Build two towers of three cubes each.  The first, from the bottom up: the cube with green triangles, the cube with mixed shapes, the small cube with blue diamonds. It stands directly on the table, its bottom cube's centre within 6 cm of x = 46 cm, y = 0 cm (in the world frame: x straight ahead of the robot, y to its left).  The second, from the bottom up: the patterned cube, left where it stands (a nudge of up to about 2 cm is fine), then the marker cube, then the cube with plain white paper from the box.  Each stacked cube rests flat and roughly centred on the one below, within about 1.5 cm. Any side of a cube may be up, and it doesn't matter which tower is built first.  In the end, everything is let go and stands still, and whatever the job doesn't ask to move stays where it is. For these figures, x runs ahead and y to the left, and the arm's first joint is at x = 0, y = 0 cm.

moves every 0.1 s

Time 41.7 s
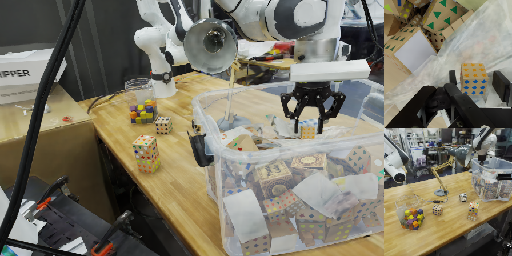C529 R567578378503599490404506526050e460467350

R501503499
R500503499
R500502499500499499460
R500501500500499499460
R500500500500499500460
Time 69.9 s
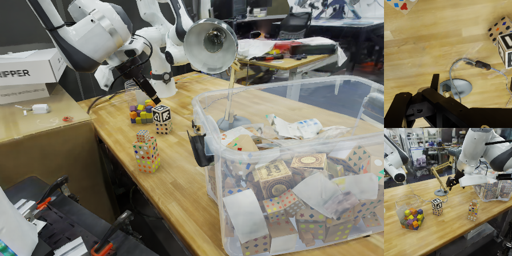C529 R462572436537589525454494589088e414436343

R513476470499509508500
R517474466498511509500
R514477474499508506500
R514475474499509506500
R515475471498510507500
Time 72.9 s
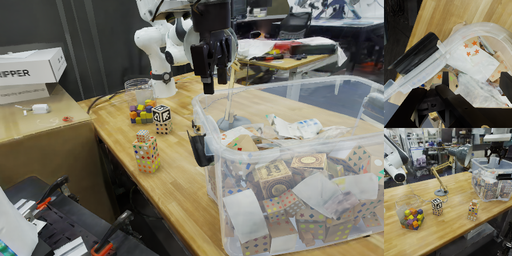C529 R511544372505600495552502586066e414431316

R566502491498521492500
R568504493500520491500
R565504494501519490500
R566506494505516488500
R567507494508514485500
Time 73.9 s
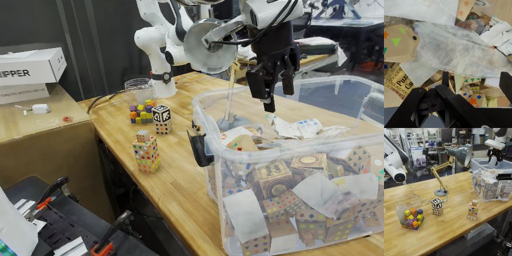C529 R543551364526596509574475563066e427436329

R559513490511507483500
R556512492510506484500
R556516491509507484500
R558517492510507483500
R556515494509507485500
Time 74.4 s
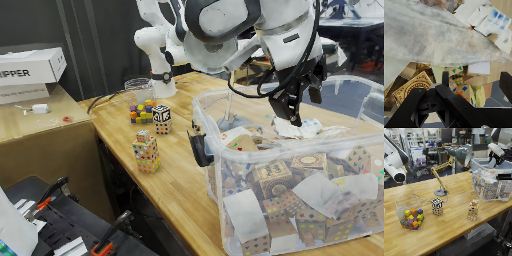C529 R557557361542588521572453551066e436440333

R556521495506505488500
R556526497504504490500
R555528500503504492500
R545522500501503494500
R541522501500503495500
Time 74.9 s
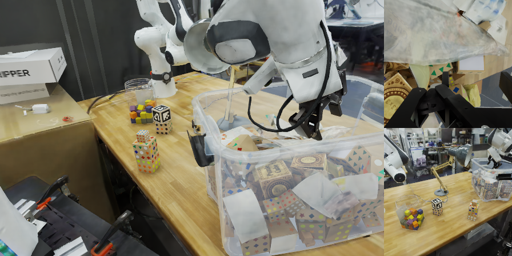C529 R569566361549584525570445546066e448448334

R536520503500503496500
R533519503500503496500
R531518502500503496500
R529516500499502496500
R527514499499502496500
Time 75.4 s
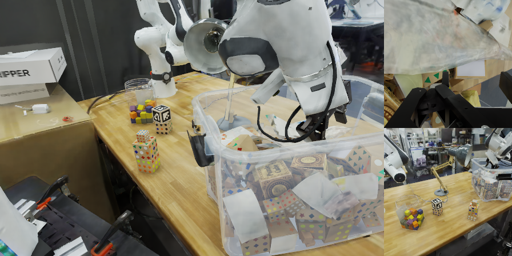C529 R574571363550583525570445545066e454453335

R526512498499503497500
R524511498500503497500
R524511498500503497500e518518500
R523511497500503497500
R521509496499503497500
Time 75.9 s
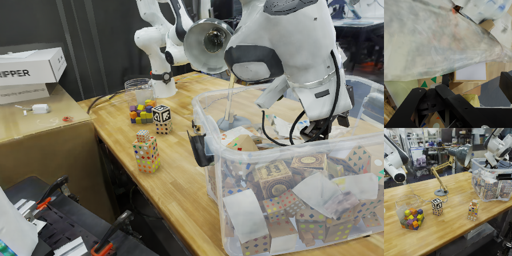C529 R576574364550583525570444545066e457456336

R520507495499503497500
R518505496499502497500
R517504496499502497500
R516503495499502497500
R516503495499502497500
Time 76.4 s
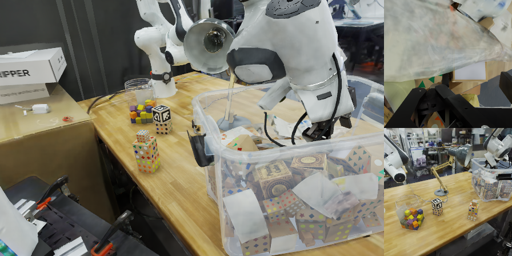C529 R578575364551582525570444545066e458457336

R514504496499502498500
R510504497
R506503499
R502501500
hold
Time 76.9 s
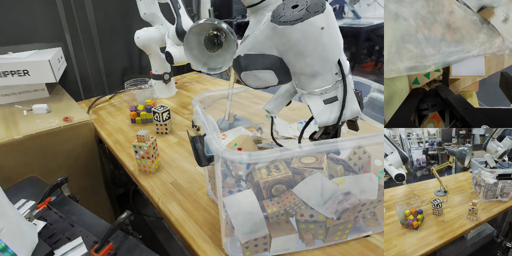C529 R582577363553582523569443545066e460460336

R498498500
R498498500
R497498500
R497498500
R497498500
R497498500
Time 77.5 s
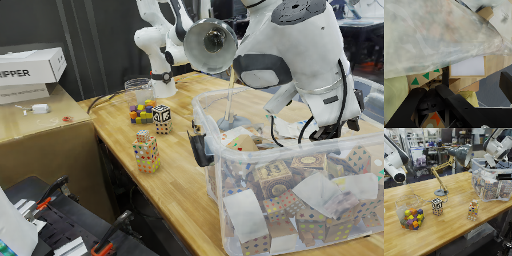C529 R582576363553582523569443544066e461460336

R497498500
R497498500
R502508504
R506516508
R508518509
R512522509
R516523508
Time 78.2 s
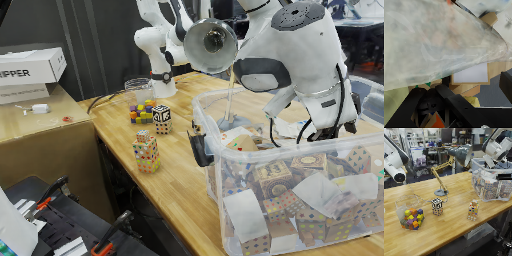C529 R582579365552582524570444544066e462462337

R517522507
R516518505
R515516505
R514514504
R514513504
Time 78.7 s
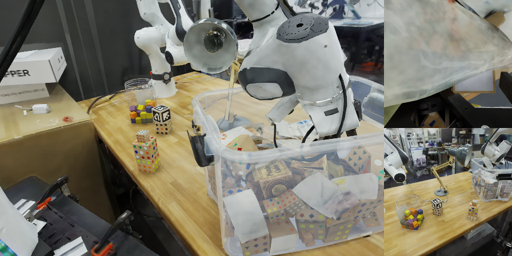C529 R585584366551582524570444544066e465466338

R513514505
R513514505
R513514504
R511512503
R510510502
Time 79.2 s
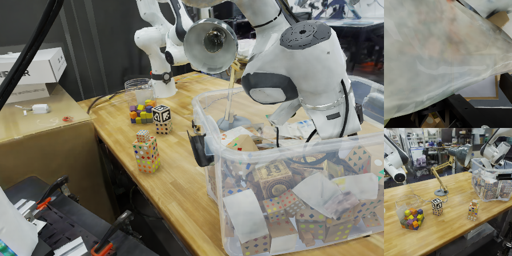C529 R586586367552582524570444544066e466468338

R508508502
R508507502
R507506501
R507506501
R505506501
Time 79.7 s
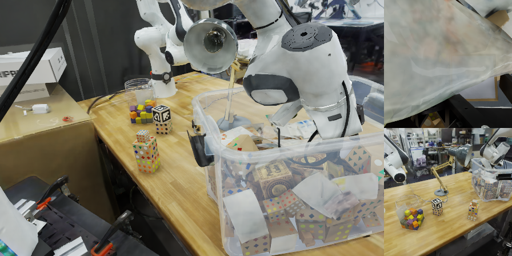C529 R588587367552582524570443544066e467470339

R504505501
R502504500
R501503498
R500502498
R499501497
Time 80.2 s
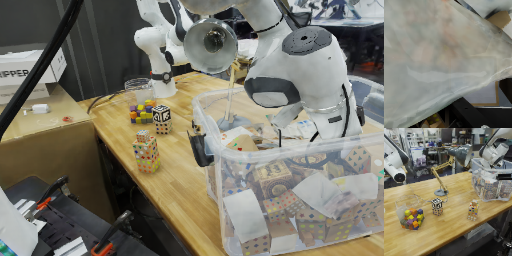C529 R589588368553582523569443544066e468471339

R499500497
R498500497
R498500497
R498500497
R498500497
R498500497
R498500497
R498500497500500500460
R498500497500500500460
R499499498500500500460
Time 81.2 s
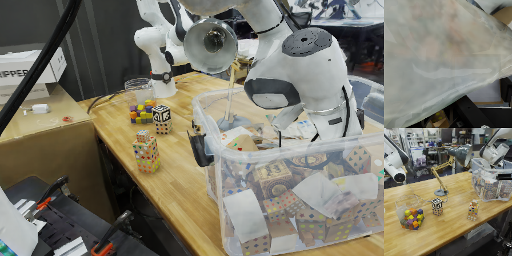C529 R588589367552582523570443544052e468471339

R500497502500499499460
R499497503500499499460
R499497503500499499460
R499497503500499500460
R500497503
